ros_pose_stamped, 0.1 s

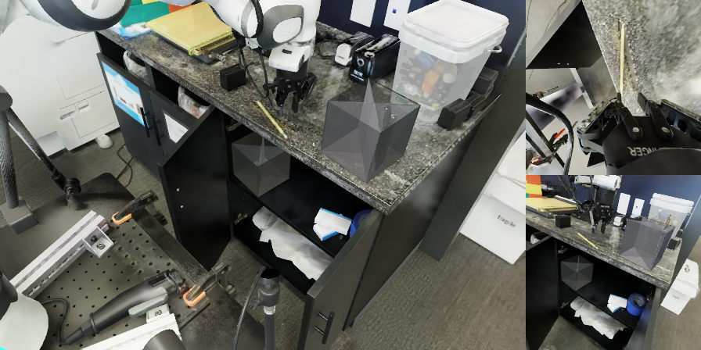R 739 95 457, 2 8 -100, 96 -28 0, 37. Camera 143 -474 1055, 47 52 -71, 74 -67 0
pose: {position: {x: 0.7392, y: 0.0951, z: 0.4569}, orientation: {x: -0.800, y: -0.598, z: -0.035, w: 0.027}}
gripper: {position: 0.0371}

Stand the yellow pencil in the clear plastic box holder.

pose: {position: {x: 0.7330, y: 0.0973, z: 0.4438}, orientation: {x: -0.807, y: -0.588, z: -0.035, w: 0.026}}
gripper: {position: 0.0363}
